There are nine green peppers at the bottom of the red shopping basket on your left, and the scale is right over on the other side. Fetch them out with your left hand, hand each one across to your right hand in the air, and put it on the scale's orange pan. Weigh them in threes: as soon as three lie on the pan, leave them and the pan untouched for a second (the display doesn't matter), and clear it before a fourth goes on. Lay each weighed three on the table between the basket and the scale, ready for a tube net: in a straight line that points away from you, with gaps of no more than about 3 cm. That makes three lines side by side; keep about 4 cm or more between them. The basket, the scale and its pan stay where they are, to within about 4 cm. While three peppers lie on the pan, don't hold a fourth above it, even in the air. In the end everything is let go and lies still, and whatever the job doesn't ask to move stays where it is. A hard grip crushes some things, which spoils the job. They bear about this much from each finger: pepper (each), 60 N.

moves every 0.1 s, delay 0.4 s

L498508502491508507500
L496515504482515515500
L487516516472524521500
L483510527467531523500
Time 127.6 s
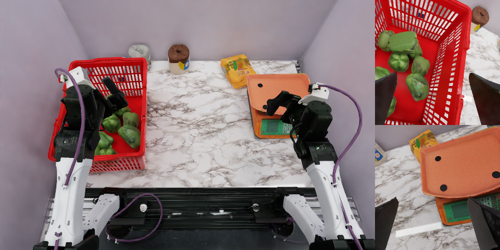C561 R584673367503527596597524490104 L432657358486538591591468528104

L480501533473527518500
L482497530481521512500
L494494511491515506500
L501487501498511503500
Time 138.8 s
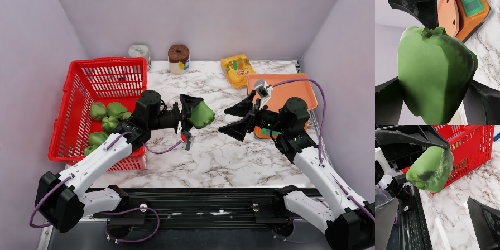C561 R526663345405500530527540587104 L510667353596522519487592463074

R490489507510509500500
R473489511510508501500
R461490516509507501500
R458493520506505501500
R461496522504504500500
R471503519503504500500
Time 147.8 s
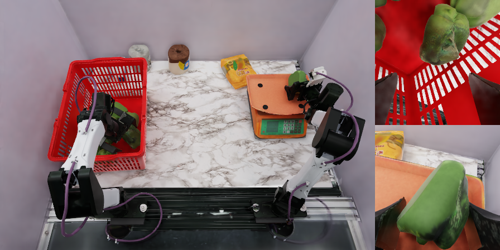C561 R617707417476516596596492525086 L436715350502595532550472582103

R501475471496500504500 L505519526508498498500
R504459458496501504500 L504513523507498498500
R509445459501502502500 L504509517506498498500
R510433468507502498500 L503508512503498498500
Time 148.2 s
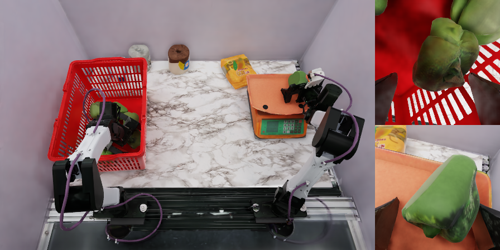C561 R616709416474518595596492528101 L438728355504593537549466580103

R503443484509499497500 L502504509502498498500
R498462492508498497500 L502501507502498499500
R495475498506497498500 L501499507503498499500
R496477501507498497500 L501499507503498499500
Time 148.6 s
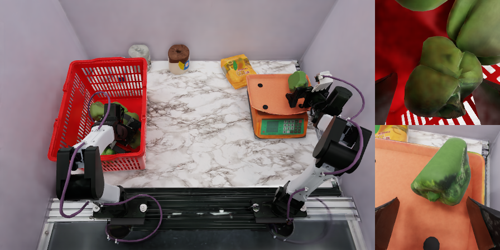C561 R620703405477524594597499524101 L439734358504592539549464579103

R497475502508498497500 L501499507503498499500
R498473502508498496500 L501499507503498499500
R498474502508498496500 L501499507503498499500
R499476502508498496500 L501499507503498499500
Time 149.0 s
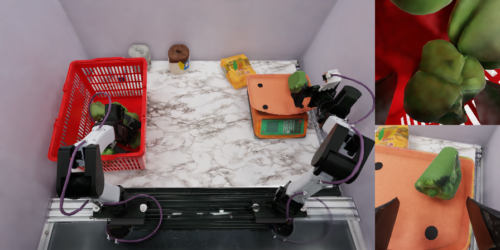C561 R620698401478523595597499523101 L439735359505592539549464579103

R500481503506499497500 L501499507503498499500
R501489503504500498500 L501499507503498499500
R501496502 L501499507503498499500
R502498502 L501499507503498499500
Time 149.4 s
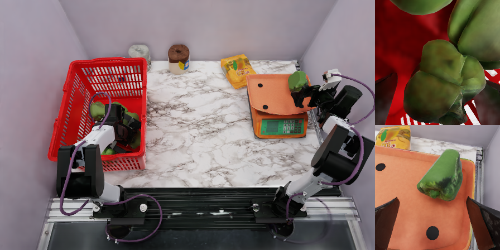C561 R620695401477521595597497525101 L439735359505592539549464579103

L501499507503498499500
L501499507503498499500
L501499507503498499500
R495499497499498502500 L501499507503498499460
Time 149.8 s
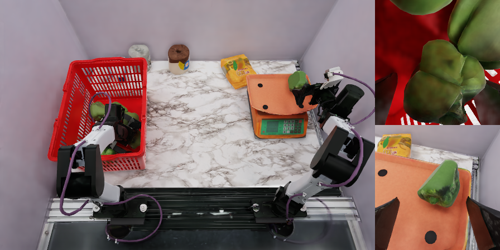C561 R620692402476517596596493525101 L439735359505592539549464579103

R489499493498496503500 L501499507503498499460
R479496487498493505500 L501499507503498499460
R471495480497490507500 L501500504501498498460
R462495473496487509500 L500493498499500498460
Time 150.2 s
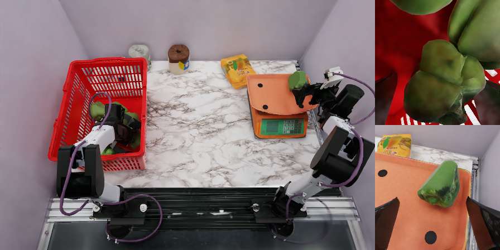C561 R620691402476517596597494525101 L439735359505592539549464579098

R454500467493485511500 L499487491496502498460
R451504465492484513500 L497467489498508499490
R449505464491483513500 L494447487499513499490
R448505464491483513500 L493423491511528501490
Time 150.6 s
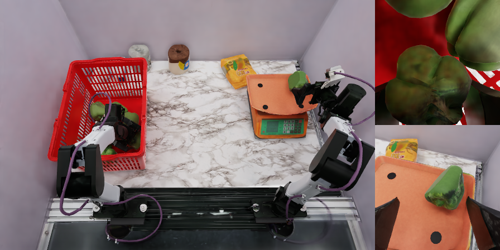C561 R616687399471515595595495530101 L439735360504591540548463580072

R449505464490483513500 L492407498523540502490
R449505464490484513500 L494405495530548504490
R450504463489484513500 L497409490532552506490
R451505463489484513500 L500413489534553509490
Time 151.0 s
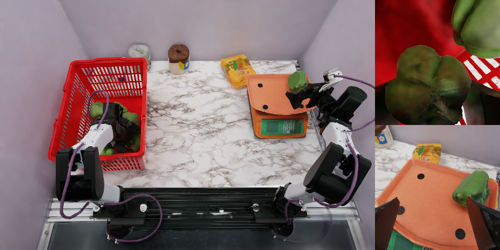C561 R604681391458513590591501542101 L439730356507593536552465578072

R452505464489484513500 L502413489537554511490
R453506464489484513500 L507412491541553514490
R453506464488484513500 L512412492544551516490
R454504465488485512500 L521414495546549519490
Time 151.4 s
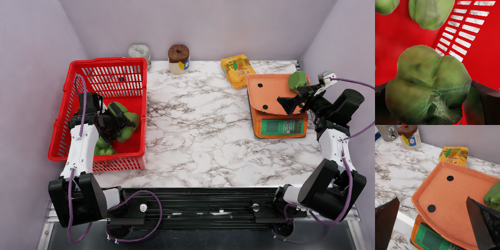C561 R591676382445511583583508554101 L435705356521582554576452544072

R455503466489485512500 L528416497547546521490
R455504467488485511500 L540422500548542524490
R456505468488485511500 L550427502549539526490
R456504470488486510500 L564435503550538526490
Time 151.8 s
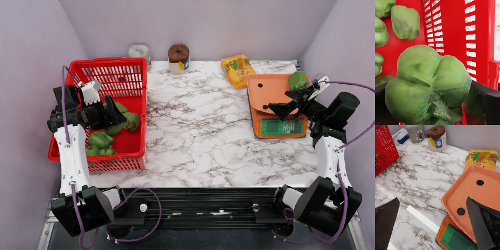C561 R578672372433508574574516566101 L433684355537566565590458491072

R457504471488486510500 L567439505552536525490
R458503473489487509500 L568452506553535524490
R459502476490487508500 L567466506552534523490
R458502479490488507500 L566477506553534521490
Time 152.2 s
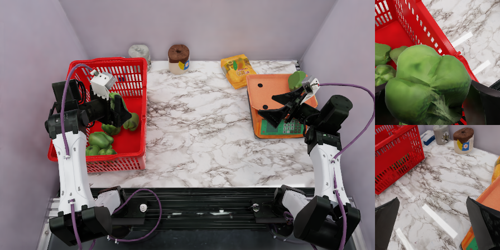C561 R565668363422504563562523575101 L445668355553550568582488445072

R458502482491489506500 L565478507555535518490
R459503486491491505500 L565479505557535514490
R460503489491493504500 L566478505558536511490
R463504495492495503500 L566484502557536507490
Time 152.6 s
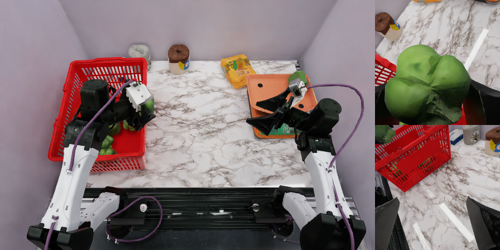C561 R551664353412501548546530584101 L470661353573537558549530418072

R466505499493497502500 L566487500555536504490
R474506505495499501500 L553492499544530501490
R480505507496500500500 L543493498533525499490
R489504510497502500500 L525483498524516496490
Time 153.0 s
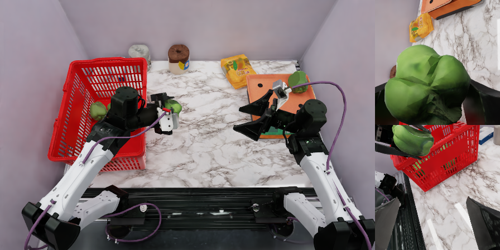C561 R536662345406499533531535588101 L491666353586531539510566426072

R494502509498503500500 L514475498519510495490
R498500507500503500500 L506471497515507494490
R498500506 L504472498512505494490
R498500505 L503474498510504494490
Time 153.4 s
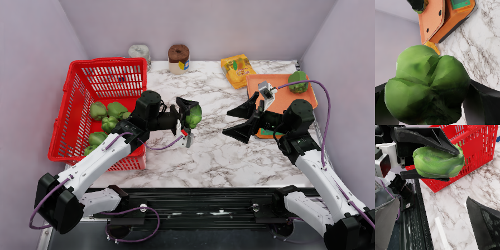C561 R528663343404499527525539588101 L507674353593530522485584447072

R498501505 L503475498509504495490
R499501505 L502477498508503495490
R499502504 L500481499506502496490
R500502503 L499483499505501497490
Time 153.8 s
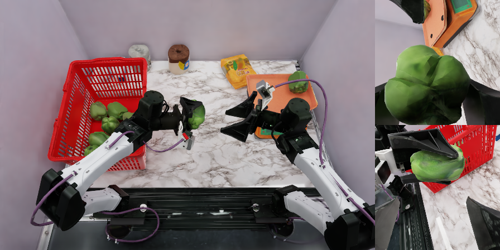C561 R527663344404499529526540588101 L509673353594528519483587454072

L499487500503500498490
L499491501
L499494503
L499498503
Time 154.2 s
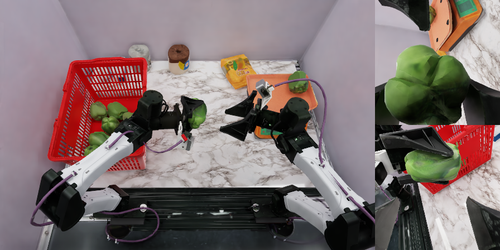C561 R527664345405499530527540587101 L510670352595524517484590459072

L499500502
L499503501
L500503501
L499503501
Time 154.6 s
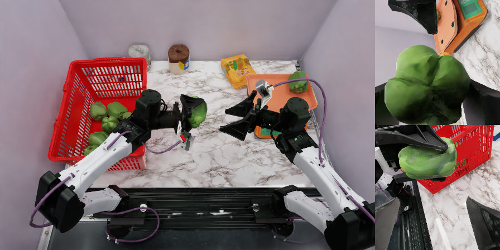C561 R527664346405499530527541587101 L510667352596522517486591462072

L500503501
L499503501
L500503501
L499503501
L500503501
L499503501
L500502501
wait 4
R502500499 L500503499485496498490
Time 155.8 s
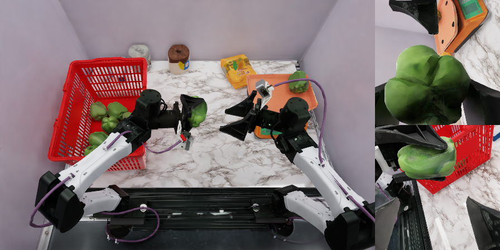C561 R527664346405499530527540587101 L510667352596522517486591462072

R504501497499499500500 L500506498470493496490
R507501495 L500506497451489492490
R510502493 L500507497437486490490
R513502492498499499500 L500506496429484488490
R515504491497499499500 L500505496426484488490
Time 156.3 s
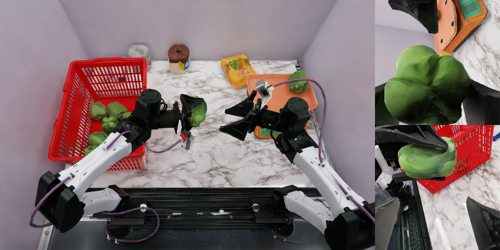C561 R527664346405499530527540587101 L510667352596523518487589457072

R514508493495500499500 L501504494425484487490
R513510494495500499500 L503502493424485486490
R507511497494501499500 L503502492424485485490
R502513500494502499500 L503500491424485484490
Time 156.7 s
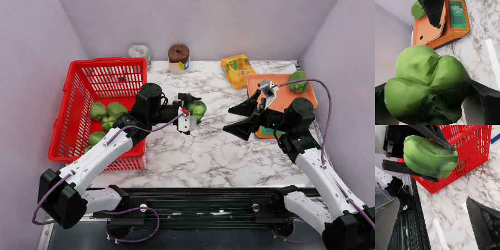C561 R530662345405498531528538588101 L510667353595523520504557418072

R495514503493502499500 L503499492424485483490
R491513505494503499500 L504497493425485483490
R486513507494503499500 L504495495426485482490
R484511509494503499500 L504492496427485481490
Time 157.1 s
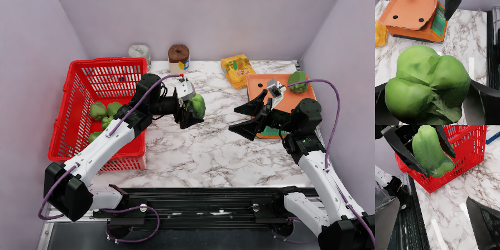C561 R534661345405498533530538588101 L510667354595524522525492403072

R483509510495503499500 L504490497429485480490
R483506510496503499500 L503491498429485480490
R484502509498503500500 L503498498431485481490
R486500507499503500500 L501506497431486483490
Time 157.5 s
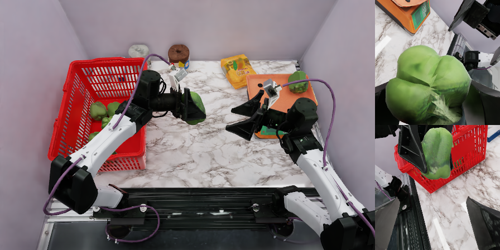C561 R531663346405500532530540587101 L510669355594526524535430438072

R489499505 L501511496445490487490
R491498504500502500500 L500512495459493491490
R494497503 L500509496476497494490
R497498503 L500508495486499496490
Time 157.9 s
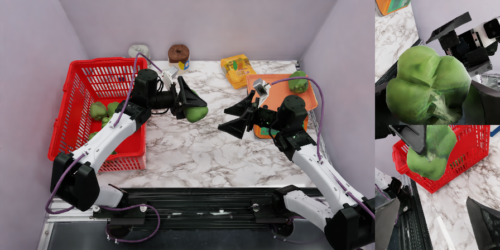C561 R526666348405502532530543585101 L510665356594523526524403498072

R498498502 L499507495492501497490
R499498501 L499508495495502498490
R498498501 L499509494496502499490
R498498501 L499509494497502499490
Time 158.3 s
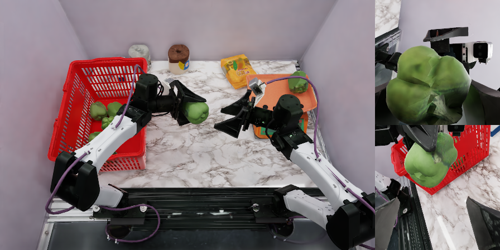C561 R523666349406503533531544584101 L510666356593525526515408536072

R499498500 L500508494498502499490
L500504496
L500499497
L500498499
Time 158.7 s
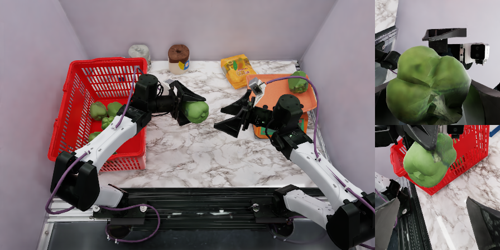C561 R523666349406503533531544584101 L510667356594524526513409540072

hold
hold
hold
hold
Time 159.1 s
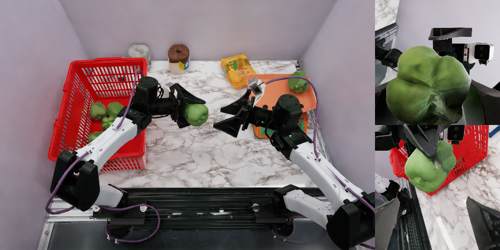C561 R523666349406503534532544584101 L510668355594524524513410541072

R494495504500507496500
R488490509499514491500
R471489514500512493500
R461495519501509496500
R460513524498506496500
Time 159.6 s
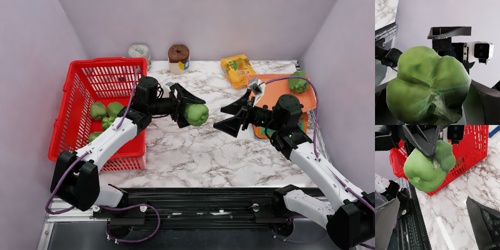C561 R523666349406503535532543584101 L510668355594523523512409541072

R462519525497505497500
R471517520498504498500
R479507512502503501500
R485505506503502502500
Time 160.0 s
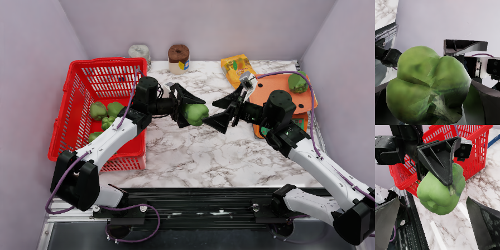C561 R512658350408503539537539585101 L510668355594523523512409541072

R487512502501501501500
R492513501
R496513501
R500513501
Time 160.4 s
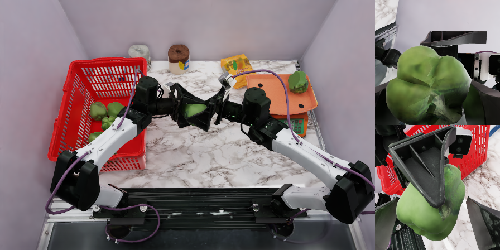C561 R502666354409510540540541582101 L510668355594524523512409541072

R500514501
R500515500498500498500
R500516500497500498500
R500515500497500498500
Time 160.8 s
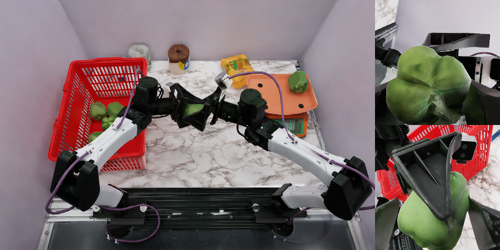C561 R499665355409507540540540583101 L510668355594524523512409541072

R500510500
R501503500
R501499500
hold
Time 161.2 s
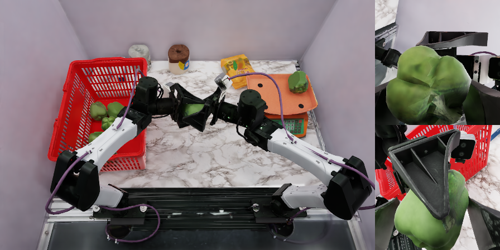C561 R499667355409508541540540582101 L510668355594524523512409541072

R501499499500500500460
R501499500500500500460
R502500501500501500460 L500499498
R502500500500500500460 L500499498
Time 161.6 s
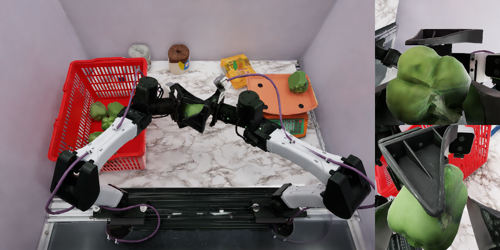C561 R499669355409509540541541582101 L510668355594524523513410541072

R501501500500500499460 L501499497
R501501500500500499460 L501499498
L500499498
L500499498
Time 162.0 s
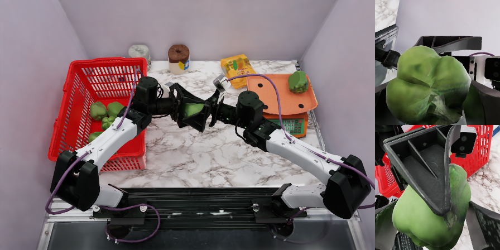C561 R499669354409509540540541582089 L510668355594524525512410541072

L500499498
L500499498
L500499498500501500526
L500499498500501500526
L500499498499501500524
R500495500
R498491500503500503490 L500503504
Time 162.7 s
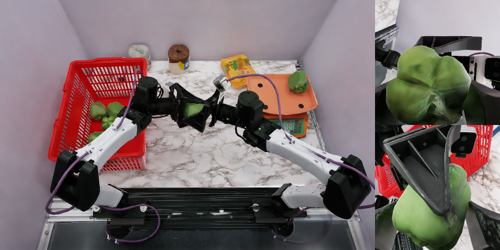C561 R499669354409509540540541582089 L510668355594524525512410541072

R498490500503500503490 L501504504
R498490500503500503490 L501503504
R499490501503500503490 L492505500499500503500
R499491501503500503490 L484507495498501504500
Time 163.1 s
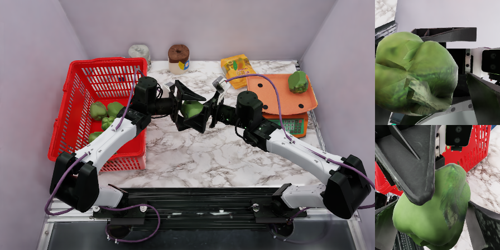C561 R500672354409513540541541581088 L510667354595523522512409540097

R507495499502499502490 L468501494502500509500
R515500496501498500490 L456493492507500513500
R534507500501499496490 L460474500517501523500
R549511506501501493490 L469460508524503530500
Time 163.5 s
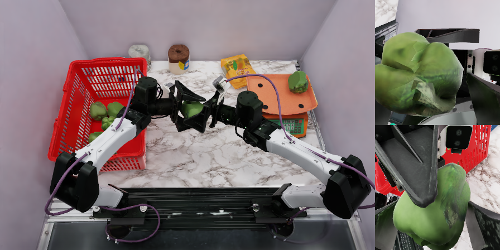C561 R499671354409512540541541581088 L509668354594525522513410542097

R562516519501505489490 L477460514522503534507
R568523529500507485490 L477477519515501535507
R568528538499509482490 L459505521499492532505
R566529543498510481490 L442519521489485527500
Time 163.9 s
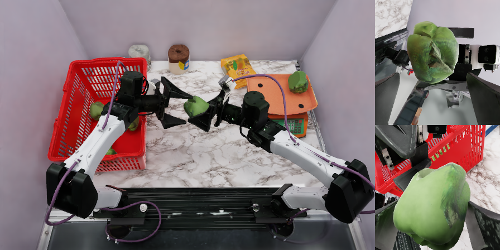C561 R506670356410510543543539582087 L497662356590534529523410536097

R562521547499511481490 L425529517482478519500
R561516550501511482490 L420530513480475513500
R562514551502512483490 L421534508479473507500
R564515552503514483490 L423535507479473504500
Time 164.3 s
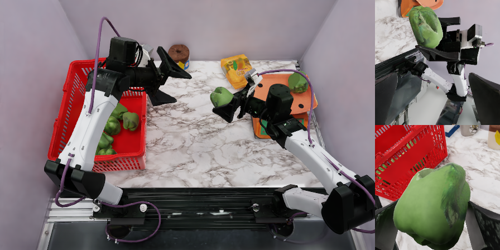C561 R529673369419517557559530575087 L491646363578549539545413518103

R565517553503515483490 L424541507479471504500
R566517555504517483490 L424546506478469505500
R566521556504518484490 L426554508478468509500
R565523557505519484490 L427560510478466513500
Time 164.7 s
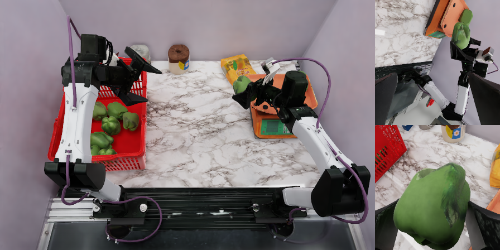C561 R550677386434527570575516564087 L465652369559564549545423546103

R553531552506516487490 L439572511477470520500
R542537546506513489490 L449581513476473526500
R524539531505507494490 L472586515476483532500
R511540519503503497490 L491586516477492535500
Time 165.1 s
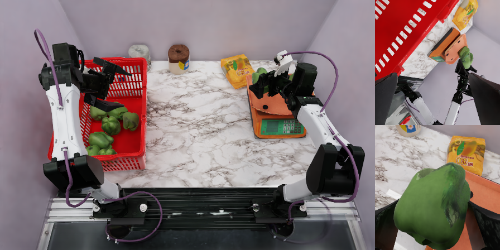C561 R571685402453534581587502549086 L441663371539575553528435571103

R503537507501500499490 L506585516478500534500
R500532503499499500490 L510584515479503531500
R500525501 L504571509483503523500
R500521500498499500490 L501559503487502516500
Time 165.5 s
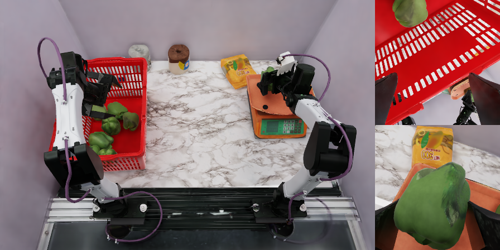C561 R583698414467536587592493538086 L430684373511592538522460589103

R500516499 L495536499493500510500
R499515499497499500490 L494520498496499507500
R499515498496500501490 L495511499498499505500
R499514497496500501490 L496510497497500505500
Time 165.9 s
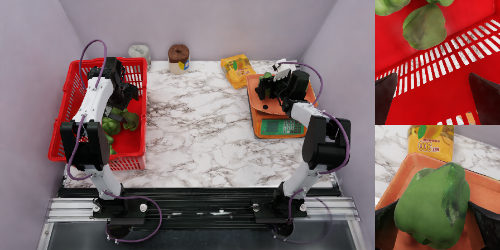C561 R583706415467536587592492538086 L437707377491598519535486592103

R499515497496500501490 L497510496497500504500
R499515497496500501490 L497511495496500504500
R499514497496500501490 L498510495496500504500
R499514497496500501490 L499508496497500503500
